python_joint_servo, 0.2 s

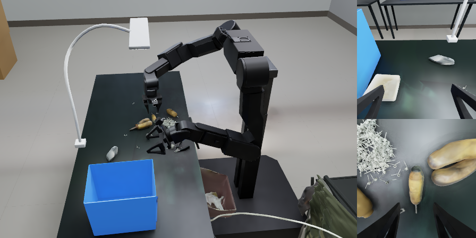R joints -52 37 70 -82 -49 55 70, 409 -174 50, -1 9 -100, 99 15 1, 49. L joints -2 -5 1 114 5 1 -44, 439 227 138, 93 0 -38, 0 -100 0, 99. Camera 432 1384 1056, -9 -82 -56, -99 11 0
right.servo_j([-0.909, 0.641, 1.225, -1.440, -0.851, 0.966, 1.222])
right.gripper.move(0.049)
left.servo_j([-0.040, -0.088, 0.016, 1.981, 0.086, 0.025, -0.759])
left.gripper.move(0.099)

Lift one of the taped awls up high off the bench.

right.servo_j([-0.900, 0.639, 1.228, -1.420, -0.830, 0.977, 1.198])
left.servo_j([-0.042, -0.092, 0.020, 1.977, 0.091, 0.023, -0.752])
